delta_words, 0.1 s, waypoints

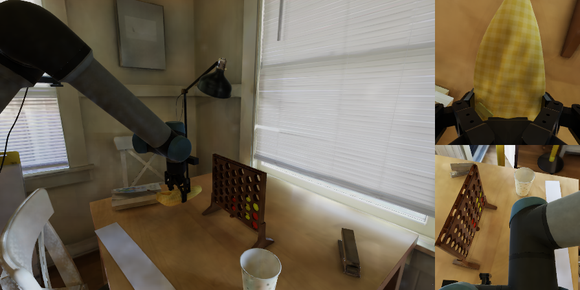R -160 405 791, 0 100 -1, 73 0 -69, 75. Camera 466, 0 23 97, 100 -1 0

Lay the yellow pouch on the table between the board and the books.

R down 24 tipaway 0 close 39
